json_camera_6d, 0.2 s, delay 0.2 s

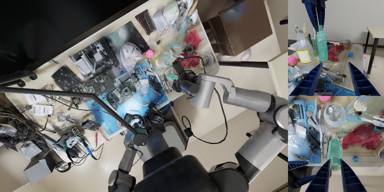R 179 -88 873, -15 -25 96, 83 -55 -1, 21. L 131 20 974, 63 -77 -7, 76 59 28, 61. Camera 1003, 15 26 -95
{"right": {"position": [0.179, -0.088, 0.873], "rotation": [-0.530, -0.795, -0.295, 0.834, -0.552, -0.014], "gripper": 0.021}, "left": {"position": [0.131, 0.020, 0.974], "rotation": [0.176, 0.232, -0.957, 0.756, 0.590, 0.282], "gripper": 0.061}}

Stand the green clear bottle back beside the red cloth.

{"right": {"position": [0.187, -0.137, 0.862], "rotation": [-0.494, -0.815, -0.303, 0.857, -0.515, -0.010], "gripper": 0.000}, "left": {"position": [0.130, 0.020, 0.974], "rotation": [0.175, 0.233, -0.957, 0.756, 0.591, 0.282], "gripper": 0.062}}
